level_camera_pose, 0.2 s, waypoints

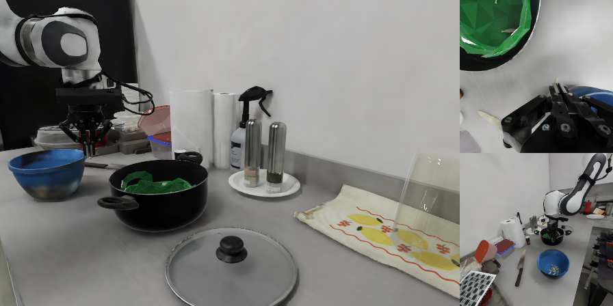R -370 224 724, -3 100 -1, -87 -3 -49, 5. Camera 368, 1 29 96, 100 -2 0
R407556431497600499413497451005

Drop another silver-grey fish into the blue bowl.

R397555435500600500412500452000
